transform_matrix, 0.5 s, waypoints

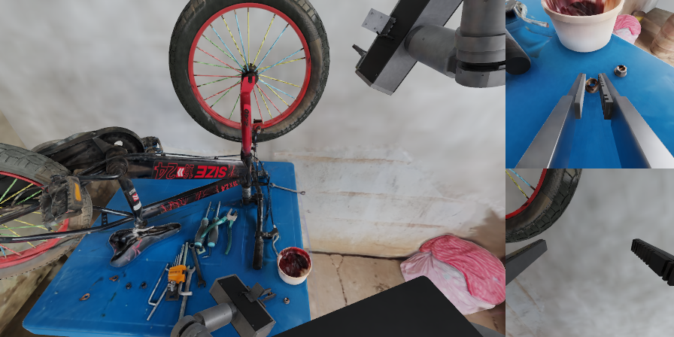R 583 -423 681, 94 -33 0, -12 -32 94, 92. L 425 -175 25, 29 -73 -62, -93 -37 0, 14. Base. Head -19 38. Camera 135 -19 748, 74 -26 -62, -32 -95 0
right matrix: 0.313 -0.117 0.943 0.583 0.886 -0.321 -0.334 -0.423 0.342 0.940 0.003 0.681; gripper: 0.092
left matrix: 0.235 -0.928 0.288 0.425 -0.579 -0.372 -0.726 -0.175 0.781 0.003 -0.625 0.025; gripper: 0.014
base: 0.000 0.000 0.000
head: -0.328 0.669

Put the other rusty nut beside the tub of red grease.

right matrix: 0.314 -0.116 0.942 0.583 0.886 -0.321 -0.335 -0.423 0.341 0.940 0.002 0.681
left matrix: 0.228 -0.929 0.293 0.432 -0.573 -0.371 -0.730 -0.184 0.787 -0.001 -0.617 0.015; gripper: 0.034
